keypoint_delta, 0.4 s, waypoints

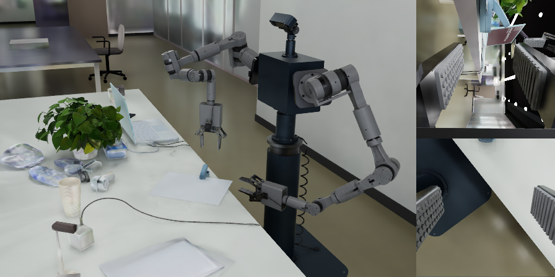R 11 718 1866, -1 100 1, -95 -1 31, 70. L 145 827 1702, -79 -2 62, -1 -100 -5, 42. Camera 840, 0 34 94, 100 0 0

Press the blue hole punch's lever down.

R501495508511499496492500503 L501503499499495500500504501
